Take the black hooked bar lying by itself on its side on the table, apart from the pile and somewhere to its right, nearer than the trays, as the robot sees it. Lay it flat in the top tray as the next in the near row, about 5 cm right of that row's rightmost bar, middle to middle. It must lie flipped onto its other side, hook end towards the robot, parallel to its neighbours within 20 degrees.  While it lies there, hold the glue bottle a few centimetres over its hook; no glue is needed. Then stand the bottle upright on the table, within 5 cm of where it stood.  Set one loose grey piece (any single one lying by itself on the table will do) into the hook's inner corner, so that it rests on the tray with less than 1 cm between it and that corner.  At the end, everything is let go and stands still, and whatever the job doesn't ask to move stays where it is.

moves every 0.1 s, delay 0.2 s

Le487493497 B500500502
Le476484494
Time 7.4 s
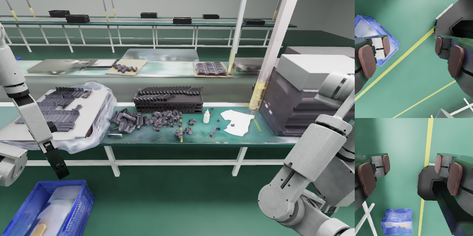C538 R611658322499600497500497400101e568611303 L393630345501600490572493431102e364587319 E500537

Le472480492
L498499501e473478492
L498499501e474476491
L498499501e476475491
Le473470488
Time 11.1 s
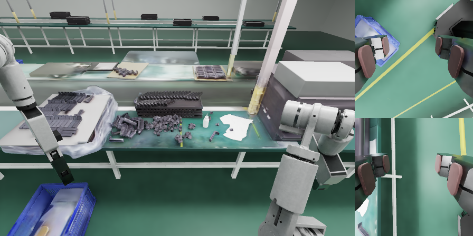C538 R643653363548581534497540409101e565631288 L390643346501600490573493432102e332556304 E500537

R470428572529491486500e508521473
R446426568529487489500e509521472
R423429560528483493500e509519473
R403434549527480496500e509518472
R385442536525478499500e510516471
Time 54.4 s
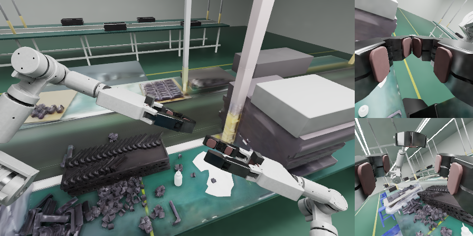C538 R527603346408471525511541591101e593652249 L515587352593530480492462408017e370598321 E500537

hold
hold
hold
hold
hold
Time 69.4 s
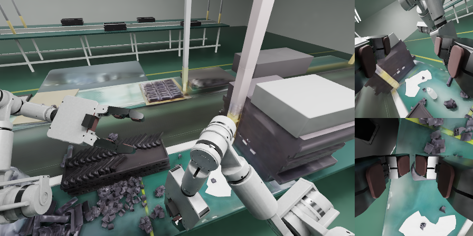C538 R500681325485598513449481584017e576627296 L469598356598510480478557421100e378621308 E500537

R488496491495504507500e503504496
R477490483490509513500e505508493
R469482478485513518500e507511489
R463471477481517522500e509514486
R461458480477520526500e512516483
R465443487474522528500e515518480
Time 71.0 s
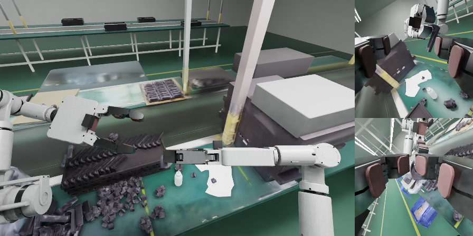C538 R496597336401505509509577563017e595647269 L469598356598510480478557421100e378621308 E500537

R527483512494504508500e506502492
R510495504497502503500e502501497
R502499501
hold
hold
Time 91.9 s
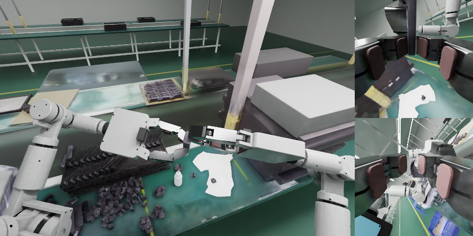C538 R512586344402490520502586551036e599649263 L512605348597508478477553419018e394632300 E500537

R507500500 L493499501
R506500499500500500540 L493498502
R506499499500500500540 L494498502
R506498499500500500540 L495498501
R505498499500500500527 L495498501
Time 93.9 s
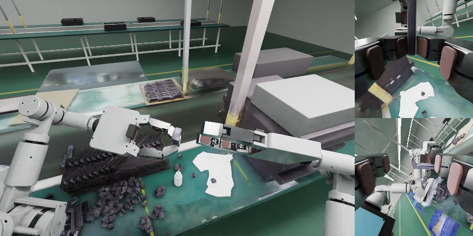C538 R521585343402490520502586551101e604649264 L504603349597508478477554419018e390630302 E500537

R502499500 L498499500
hold
hold
hold
hold
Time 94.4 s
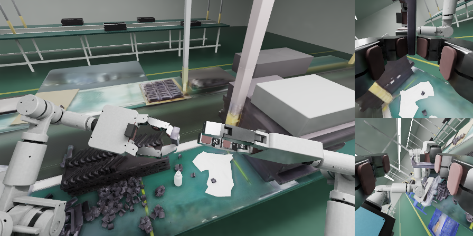C538 R522585342402490520502586551101e605649264 L503602350597508478477554419018e389630303 E500537

hold
L502503500502501501500e500498502
L507513497506503504500e502494506
L513526494511505508500e505490511
L516538492516508512500e507485517
L516549490521512515500e510479522
L511558492525516518500e512474525
L503564496528519520500e514469527
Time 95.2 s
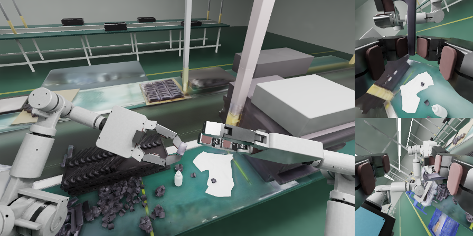C538 R522585342402490520502586551101e605649264 L507616347592527473462564434018e391625308 E500537

L491566503530521522500e515466526
L477565512531523525500e516463525
L463558524531526526500e518460525
L450546536530527527500e519458522
L441531546529527529500e518458519
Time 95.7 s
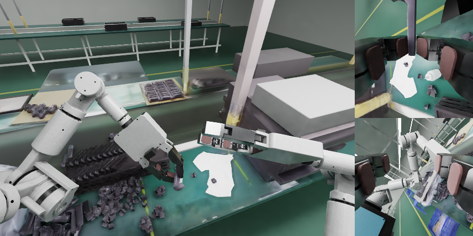C538 R522585342402490520502586551101e605649264 L502652350560575471421561495018e399608321 E500537

L437514553527526530500e518459516
L436498557524524529500e517462513
L440484555520521527500e515466509
L447475550517518524500e513470507
L458471542514514520500e510475505
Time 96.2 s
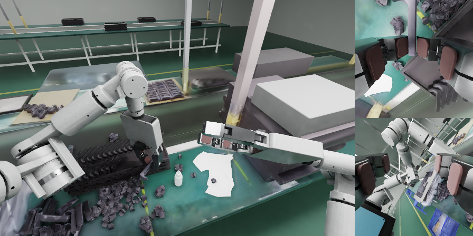C538 R522585342402490520502586551101e605649264 L470662376504600501417503555018e408588329 E500537

L469474531509510516500e509481503
L483483518505506510500e507488501
L494493506502501503500e502495501
L499499501
hold
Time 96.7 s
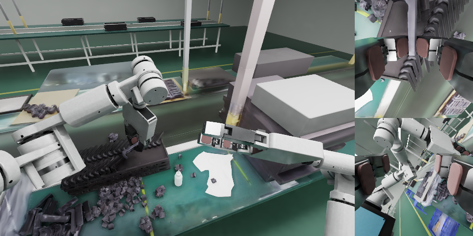C538 R522585342402490520502586551101e605649264 L454651393479595521433470568018e413578331 E500537

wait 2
L499505500
L497511500499500499500
L497511500498500498500
L497511500
L497513500498500498500e498512498
L497512500e498512498
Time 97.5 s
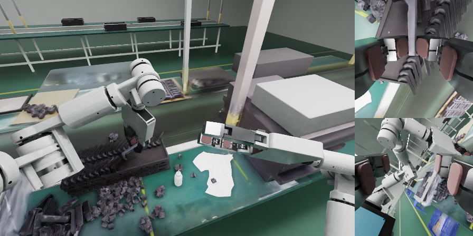C538 R522585342402490520502586551101e605649264 L452655393479596520432471568018e411580331 E500537

L499512499
L499514500
L499515500
L500514499
L500508499
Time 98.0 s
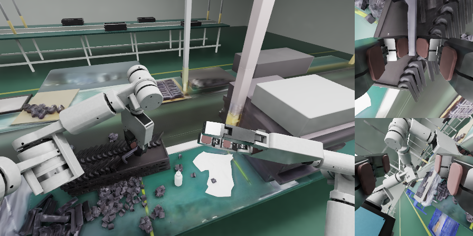C538 R522585342402490520502586551101e605649264 L452661393481597518432474568018e410585330 E500537

L500505500
L500505500
L500505500
L500505500
L500502500500500500514
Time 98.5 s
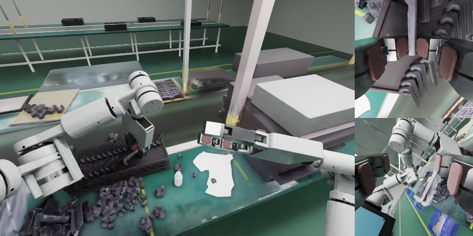C538 R522585342402490520502586551101e605649264 L452665393481597518432474569018e410587330 E500537

L499500499500500500514
L500499500
L500498500500500500507
hold
hold
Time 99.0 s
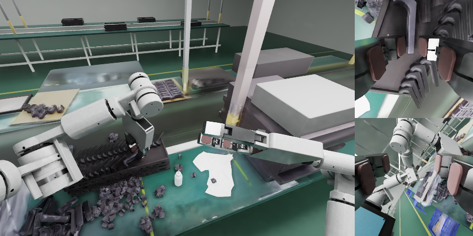C538 R522585342402490520502586551101e605649264 L452666393481597518432474568031e409588330 E500537

L500497500500500500506
L500493500
L500489500
L500486501500500500505
L500485501
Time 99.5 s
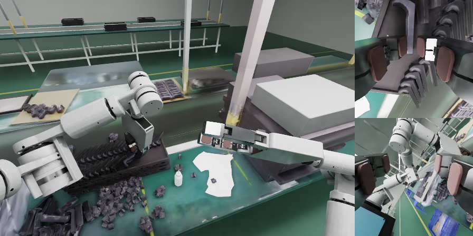C538 R522585342402490520502586551101e605649264 L451664393481596518432474568032e409587330 E500537

L501490500
L500492500500500500540
L500490500500500500540
L501488500500500500540
L500488500500500500531
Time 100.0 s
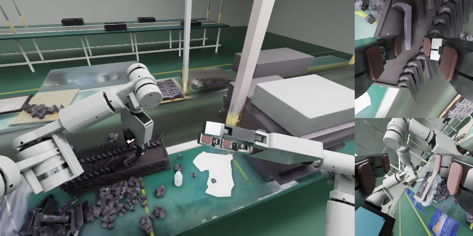C538 R522585342402490520502586551101e605649264 L451658393481596519432474568063e410583330 E500537

L500489500500500500514
L500489501
L505489499505500498500
L508489497510500496500
L510491496512501496500
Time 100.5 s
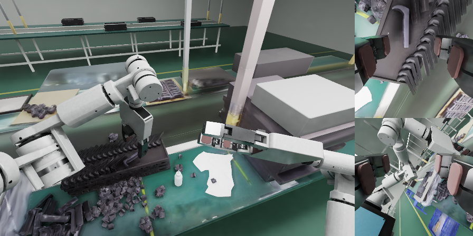C538 R522585342402490520502586551101e605649264 L452652394482596520431473568101e410581331 E500537

L509492496512500496500
L509492495511500496500
L509492496511501497500e499527491
L505496497506501498500e503520493
L503501497
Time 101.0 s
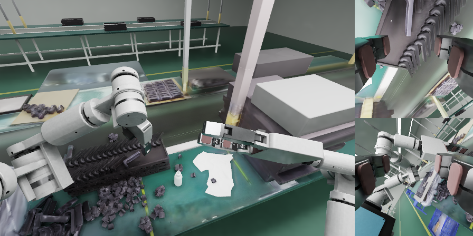C538 R522585342402490520502586551101e605649264 L456647392489591540429464560101e404590329 E500537

L501500499
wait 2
Le500499500
L501501500500498499500e501499500
L504502499500495497500e501499500
L506504499499493496500e502498501
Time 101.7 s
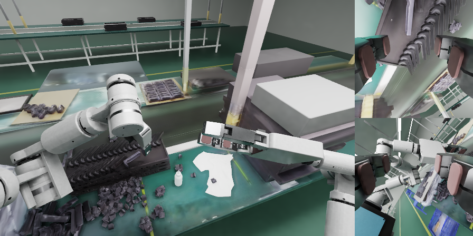C538 R522585342402490520502586551101e605649264 L457647391490590543428464559101e404595328 E500537

L507505499499491494500e502497501
L509506498499489493500e502497501
L510506497498487492500e503496501
L511507497497485491500e504495501
L513508497497483491500e504495501
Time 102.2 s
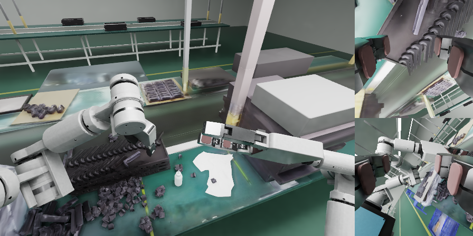C538 R522585342402490520502586551101e605649264 L461649390492592540416473547101e405594328 E500537

L515509496497481490500e505495501
L516508495497480490500e504495501
L516509495496479490500e504494501
L517509494495478489500e503494501
L518508494495477489500e503495501
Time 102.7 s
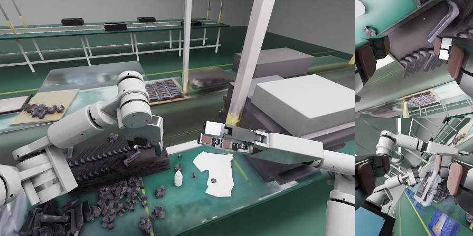C538 R522585342402490520502586551101e605649264 L469654388497595532401492515101e407592328 E500537

L519508494495476489500e504495501
L519508493494475489500e504495501
L519507492493475490500e504494501
L520506492493475490500e505494501
L520505492493474490500e504495501
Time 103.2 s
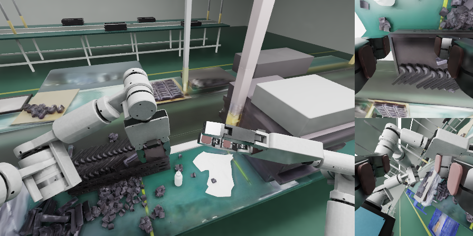C538 R522585342402490520502586551101e605649264 L478659384504597522406511469101e409590329 E500537

L520505492492474491500e504494501
L520504493492475492500e505493501
L520503493492476492500e504494501
L519502493492477493500e503495501
L518501493492477494500e504495501
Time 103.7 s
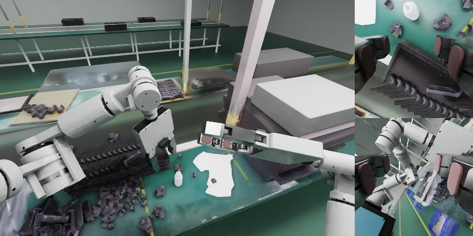C538 R522585342402490520502586551101e605649264 L489662379513598512435517426101e411587329 E500537

L517501493492478494500e503495501
L516500494492480494500e502496501
L515500495493482495500e503496500
L514500496493484496500e504496500
L512499496494486497500e504496500
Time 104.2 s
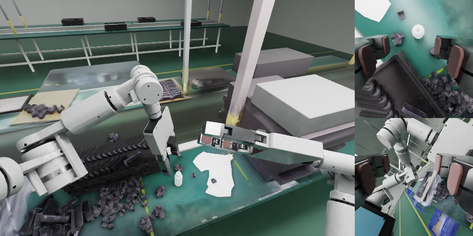C538 R522585342402490520502586551101e605649264 L498663376521598504472510404101e413585330 E500537

L510498497495488498500e502496500
L508499497496490498500e501497500
L505499498497493498500e500499500
L503500499498497499500e501499500
Le501499500
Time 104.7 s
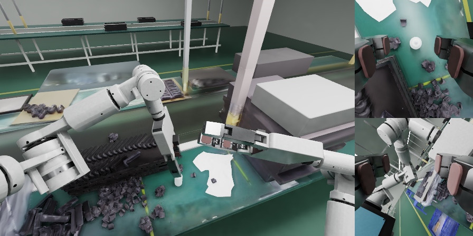C538 R522585342402490520502586551101e605649264 L504662374525597500495501400101e414583330 E500537

hold
hold
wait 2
L501505498500499500460
L503510496500499500460
L503509496
